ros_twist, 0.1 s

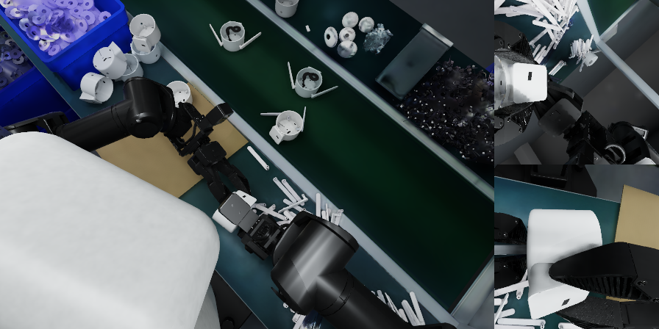R 209 -50 140, -1 34 -94, 100 3 0, 13. L 242 -10 222, -15 -97 -17, -68 -2 73, 51. Camera 181 -77 896, 20 17 -96, 66 -75 0

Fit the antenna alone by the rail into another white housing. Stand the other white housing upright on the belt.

right_twist: {linear: {x: -0.010, y: 0.007, z: 0.002}, angular: {x: 0.00, y: 0.00, z: 0.00}}
right_gripper: {position: 0.000}
left_twist: {linear: {x: 0.000, y: 0.000, z: 0.000}, angular: {x: 0.00, y: 0.00, z: 0.00}}
left_gripper: {position: 0.033}
